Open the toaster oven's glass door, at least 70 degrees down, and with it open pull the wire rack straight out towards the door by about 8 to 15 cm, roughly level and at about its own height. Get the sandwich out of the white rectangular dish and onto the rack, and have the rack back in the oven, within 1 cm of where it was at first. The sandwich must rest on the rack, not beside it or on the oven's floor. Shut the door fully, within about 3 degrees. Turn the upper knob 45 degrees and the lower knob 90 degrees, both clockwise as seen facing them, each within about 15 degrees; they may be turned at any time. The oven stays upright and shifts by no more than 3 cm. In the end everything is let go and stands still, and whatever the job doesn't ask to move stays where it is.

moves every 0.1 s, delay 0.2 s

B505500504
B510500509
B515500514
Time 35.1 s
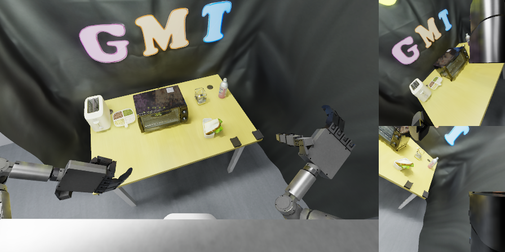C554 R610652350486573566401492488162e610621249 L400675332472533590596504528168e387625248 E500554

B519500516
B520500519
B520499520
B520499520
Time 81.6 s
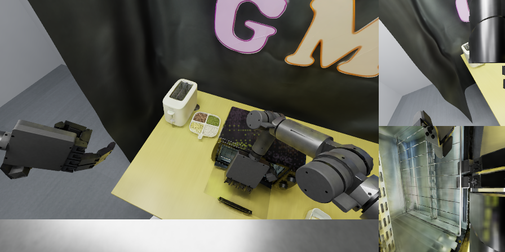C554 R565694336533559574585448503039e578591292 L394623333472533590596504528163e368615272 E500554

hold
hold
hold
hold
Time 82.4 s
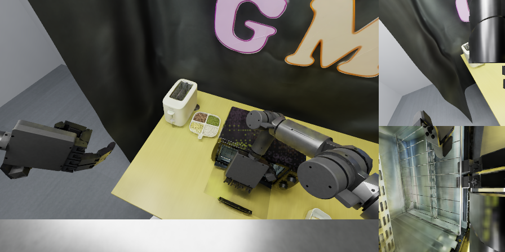C554 R564694336533559574586448503039e578592292 L394623333472533590596504528163e368615272 E500554

R500501500500500500491
hold
hold
hold
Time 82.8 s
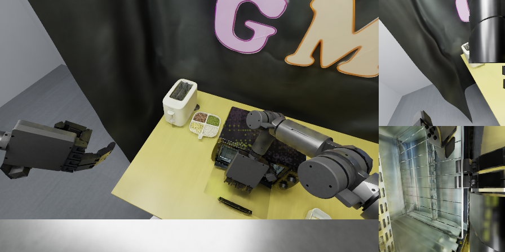C554 R565694336534559573585448503022e578593292 L394623333472533590596504528163e368615272 E500554

R498500494
R495500489
R494502487e498531474
R494503486
R495502490
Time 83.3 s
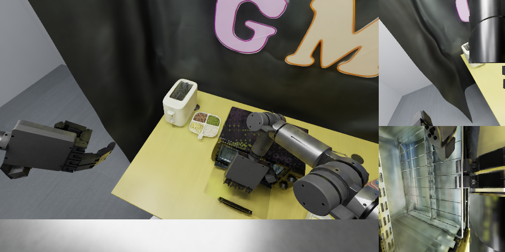C554 R564694334534559573585448502022e578599287 L394623333472533590596504528163e368615272 E500554

R496501491
R495501488
R494501487
R494501487
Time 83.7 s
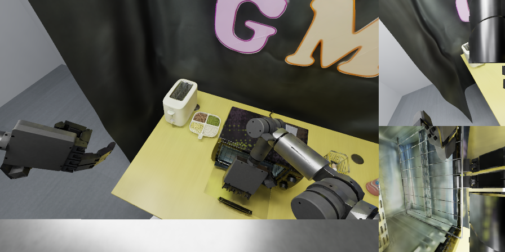C554 R562694329534559573585448502021e577605280 L394623333472533590596504528163e368615272 E500554

R496502490
R495502489e507508492
R495501487e508509490
R496502487
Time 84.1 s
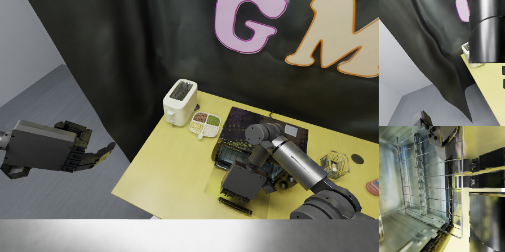C554 R559694324534559573585448502021e576609274 L394623333472533590596504529163e368615272 E500554

R495501487
R496501490
R496501490
R496501490e508506494
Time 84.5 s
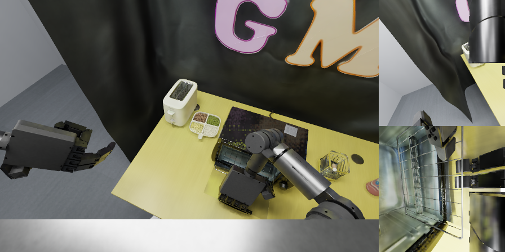C554 R557694320534559573585448502021e577613270 L394623333472533590596504529163e368615272 E500554

R496502490e510505495
R499502492
R498501492
R497501493
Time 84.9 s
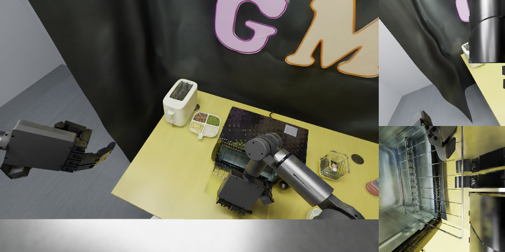C554 R555694316534559573585448503021e579614267 L394623333472533590596504529163e368615272 E500554

R498501494e508503498
R499501496e511502502
R501501497
R500501496
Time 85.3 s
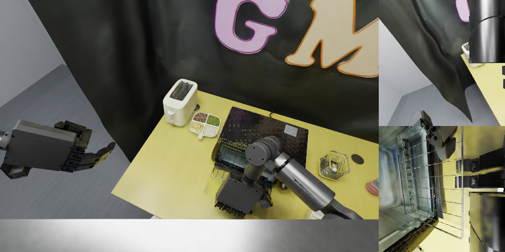C554 R553694313534559573586448502021e580616265 L394623333472533590596504529163e368615272 E500554

R499501495
R499501496
R498501496e510501503
R499501497e512501504
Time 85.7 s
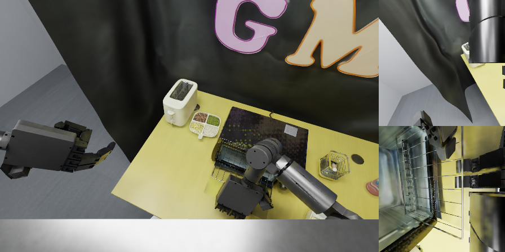C554 R553694311534559573585448503021e581616264 L394623333472533590596504529163e368615272 E500554

R502501498
R500501498
R499501498
R500501498
